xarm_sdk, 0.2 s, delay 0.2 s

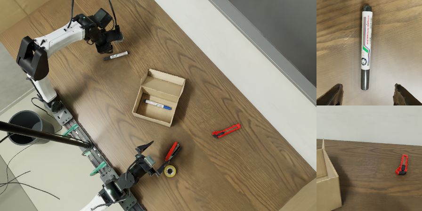R 247 -250 185, 99 4 -11, 4 -100 7, 97. L 381 294 121, 21 -10 -97, -37 -93 2, 40. Camera 215 -277 1225, 15 17 -97, 77 -64 0
right.set_servo_cartesian([246.5, -249.7, 184.9, 145.8, -82.5, 36.5])
right.set_gripper_position(850)
left.set_servo_cartesian([381.1, 293.5, 120.9, 179.0, -13.7, -21.6])
left.set_gripper_position(349)

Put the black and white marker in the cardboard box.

right.set_servo_cartesian([246.5, -249.7, 185.2, 145.7, -82.6, 36.5])
left.set_servo_cartesian([385.5, 293.4, 103.9, 179.4, -14.0, -21.8])
left.set_gripper_position(352)
